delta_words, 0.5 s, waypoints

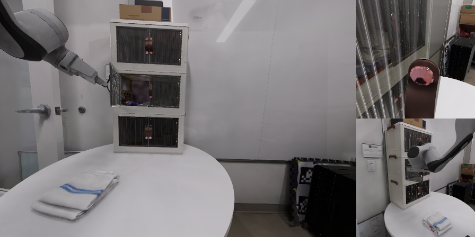R -349 -84 548, 72 51 48, 56 0 -83, 20. Camera 332, 0 12 99, 100 -4 0

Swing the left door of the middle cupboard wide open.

R left 56 cw 15 tipright 1 close 4
